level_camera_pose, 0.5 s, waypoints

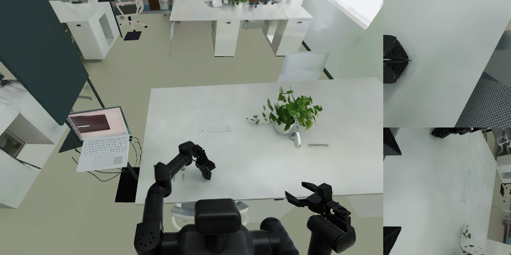R 501 962 385, -34 59 73, 91 0 42, 108. L 84 1216 561, 27 94 -22, -81 10 -58, 3. Camera 1234, -2 77 64, 100 3 0
R625741346466559573591500542108 L521804390527594478419510442003

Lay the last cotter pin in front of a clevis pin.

L521796391527594478419510442000
